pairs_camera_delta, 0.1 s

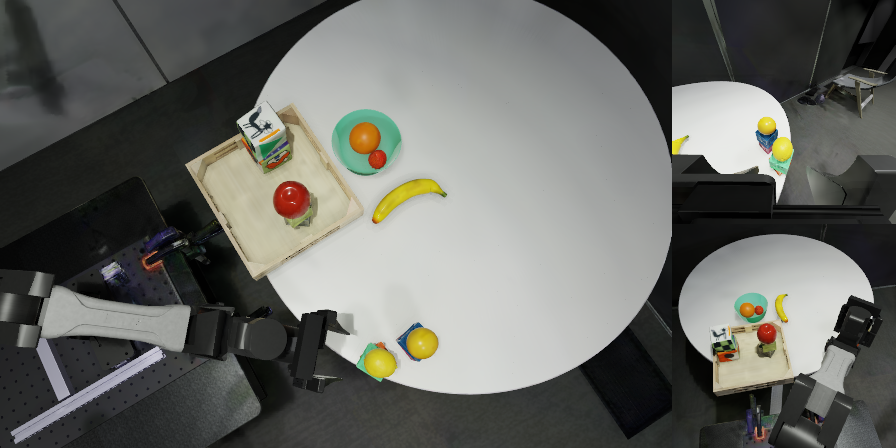R 6 228 884, 90 26 34, -18 95 -27, 74. Camera 1123, -1 -24 -97

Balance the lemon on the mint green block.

position x=-5 y=-4 z=-9 rotation rx=-0.3 ry=+0.2 rz=-0.1
